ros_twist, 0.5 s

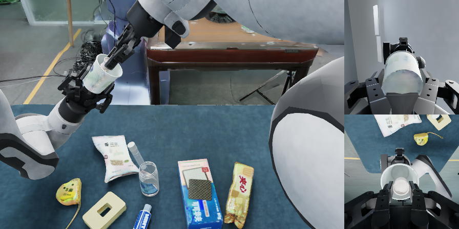R 568 121 417, -2 67 -74, -100 -2 1, 27. L 572 169 357, 1 -67 75, 0 75 67, 60. Camera 9 -23 747, 73 0 -68, 0 -100 -1

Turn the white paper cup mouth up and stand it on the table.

right_twist: {linear: {x: 0.000, y: -0.001, z: -0.001}, angular: {x: 0.01, y: -0.02, z: 0.00}}
right_gripper: {position: 0.077}
left_twist: {linear: {x: 0.000, y: 0.000, z: 0.000}, angular: {x: 0.00, y: 0.00, z: 0.00}}
left_gripper: {position: 0.060}
